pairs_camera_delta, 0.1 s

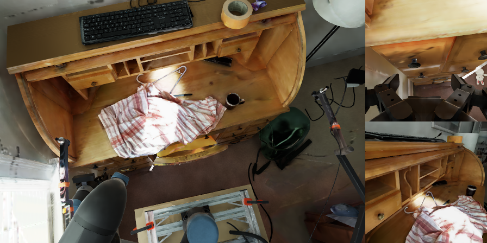R -463 285 1094, -12 -26 96, 99 -12 9, 84. Camera 1260, 0 -33 -94

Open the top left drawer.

position x=-12 y=+2 z=+3 rotation rx=+0.1 ry=+1.3 rz=+0.1 grip=+1
